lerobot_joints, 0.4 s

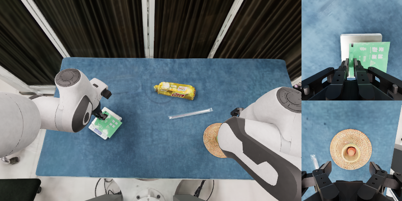R joints -6 -18 -10 -165 -5 147 33, 337 -340 144, 0 0 -100, -100 -1 0, 75. L joints -4 10 -2 -149 1 158 -18, 433 200 66, -2 0 -100, -56 -83 1, 9. Camera 176 -30 851, 38 0 -92, 0 -100 0
{"right_j1.pos": -6.0, "right_j2.pos": -17.8, "right_j3.pos": -10.0, "right_j4.pos": -164.8, "right_j5.pos": -5.4, "right_j6.pos": 147.2, "right_j7.pos": 33.1, "right_grip.pos": 88, "left_j1.pos": -3.7, "left_j2.pos": 9.9, "left_j3.pos": -2.4, "left_j4.pos": -148.8, "left_j5.pos": 1.1, "left_j6.pos": 157.5, "left_j7.pos": -18.3, "left_grip.pos": 11}

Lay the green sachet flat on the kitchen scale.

{"right_j1.pos": -6.0, "right_j2.pos": -17.8, "right_j3.pos": -10.0, "right_j4.pos": -164.8, "right_j5.pos": -5.4, "right_j6.pos": 147.2, "right_j7.pos": 33.1, "right_grip.pos": 88, "left_j1.pos": -3.3, "left_j2.pos": 14.1, "left_j3.pos": -1.8, "left_j4.pos": -146.9, "left_j5.pos": 2.1, "left_j6.pos": 161.0, "left_j7.pos": -17.1, "left_grip.pos": 0}
